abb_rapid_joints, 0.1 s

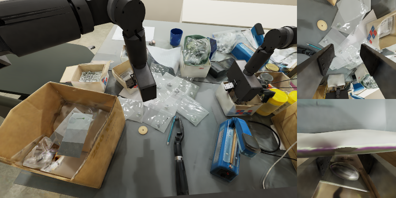R joints 13 63 113 60 -38 50 -83, 532 -418 44, 1 0 -100, 100 -4 1, 49. L joints -29 113 31 -41 48 -76 21, 493 -15 175, 21 -7 -97, 95 25 19, 48. Torso joints 502. Base. Head -3 54. Camera 153 -8 585, 59 -4 -81, -7 -100 0
T_ROB_R: MoveAbsJ [13.3,62.8,112.5,59.5,-37.6,50.1,-83.3], vmax, fine, tool0;
T_ROB_R: g_MoveTo 49.0;
T_ROB_L: MoveAbsJ [-29.0,112.7,31.4,-40.5,48.0,-76.0,21.1], vmax, fine, tool0;
T_ROB_L: g_MoveTo 47.9;
Set_torso [501.5];
Set_base [0.0,0.0,0.0];
Set_head [-3.4,54.4];

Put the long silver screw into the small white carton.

T_ROB_R: g_MoveTo 44.9;
T_ROB_L: MoveAbsJ [-23.1,111.6,32.3,-40.3,49.0,-74.8,35.1], vmax, fine, tool0;
T_ROB_L: g_MoveTo 48.0;
Set_head [-3.3,54.3];
